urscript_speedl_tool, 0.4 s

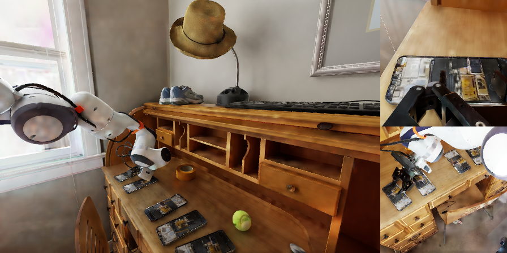R -339 443 877, -68 51 53, 61 1 79, 58. Camera 638, 0 19 98, 100 0 0

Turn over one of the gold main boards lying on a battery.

speedl(in_tool([0.000, 0.000, 0.000, 0.00, 0.00, 0.00]), a=5)
rq_move(81)
